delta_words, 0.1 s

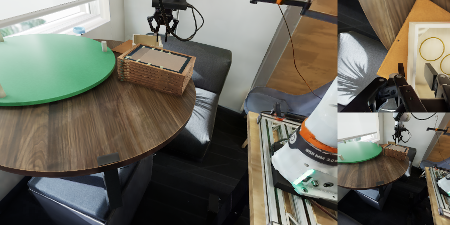R 3 313 884, 2 100 -1, -99 2 -12, 35. Camera 391, 8 65 76, 99 -12 0

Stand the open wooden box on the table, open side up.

R left 1 down 12 away 1 tipaway 1 tipleft 1 open 1
